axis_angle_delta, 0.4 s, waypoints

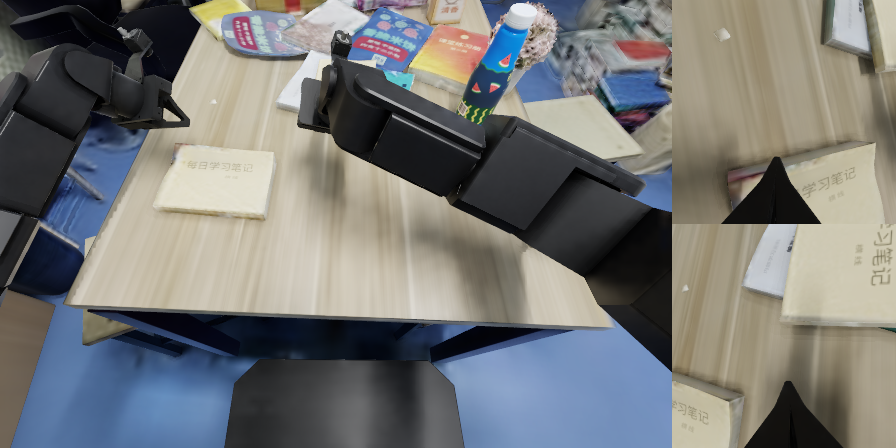R 642 57 86, 56 30 -77, 9 -95 -31, 0. L 644 303 80, 41 -41 -81, -25 -91 34, 0. Base. Camera 217 26 457, 49 0 -87, 1 -100 0

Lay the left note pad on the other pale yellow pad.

right position: -7.0 4.1 -1.2; rotation: -0.06 -0.72 0.69 2.1
left position: -5.7 6.7 -0.7; rotation: 0.54 0.83 0.14 1.6
base: 0.0 0.0 0.1
